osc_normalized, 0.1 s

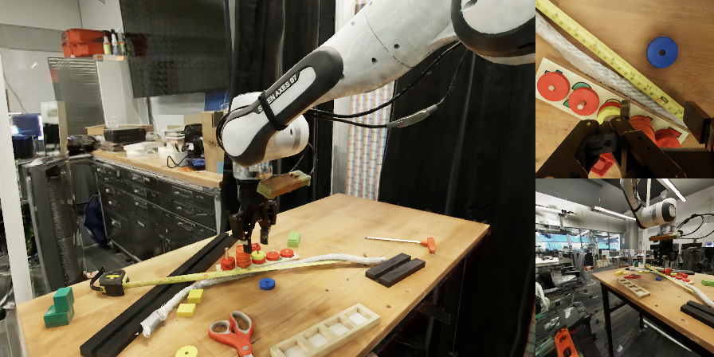R 654 15 85, 0 -2 -100, -11 99 -2, 50. Camera 122 471 407, 71 -67 -22, -69 -72 -3

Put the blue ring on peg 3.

[-0.039, 0.005, -0.017, -0.002, 0.001, -0.076, -0.22]
